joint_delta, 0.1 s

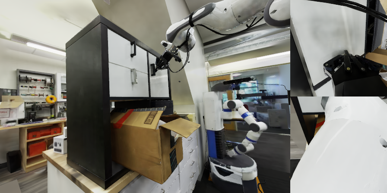R joints 25 21 -54 -77 41 139 -119, 775 -227 599, 80 -12 -59, -58 11 -81, 1. Camera 367 522 356, 57 -82 6, -82 -57 -5

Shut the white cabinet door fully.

R519488487487472485508499
